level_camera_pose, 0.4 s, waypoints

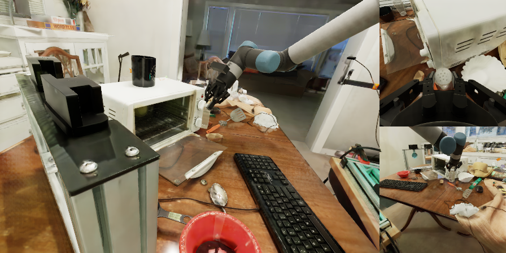R 104 253 753, -52 81 -29, -48 0 88, 37. Camera 378, 5 44 90, 99 -11 0
R526563438448581471452500588037

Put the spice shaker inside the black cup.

R525554440448581473454500589000
